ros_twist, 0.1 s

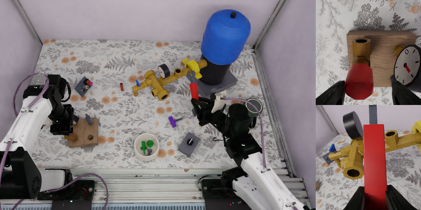R 270 -170 225, 80 56 -23, 49 -82 -29, 18. L 206 303 126, 2 0 -100, 99 11 2, 49. Camera -161 4 956, 49 -4 -87, -1 -100 4

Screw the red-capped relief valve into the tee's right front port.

right_twist: {linear: {x: 0.000, y: 0.000, z: 0.000}, angular: {x: 0.00, y: 0.00, z: 0.00}}
right_gripper: {position: 0.000}
left_twist: {linear: {x: -0.009, y: 0.000, z: -0.020}, angular: {x: 0.00, y: 0.00, z: 0.00}}
left_gripper: {position: 0.050}
